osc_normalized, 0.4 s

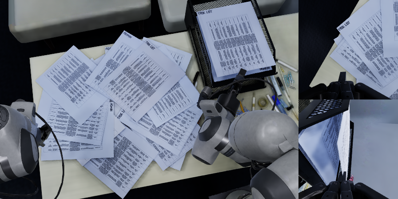R 452 -419 188, 73 -68 -9, 12 -1 99, 1. L 398 309 176, 0 0 -100, 46 -89 0, 0. Camera 145 4 1261, 27 -7 -96, -27 -96 0

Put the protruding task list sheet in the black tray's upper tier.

[-0.008, -0.004, -0.071, 0.004, 0.049, 0.004, 1.00, 0.000, 0.000, 0.000, 0.000, 0.000, 0.000, 1.00]
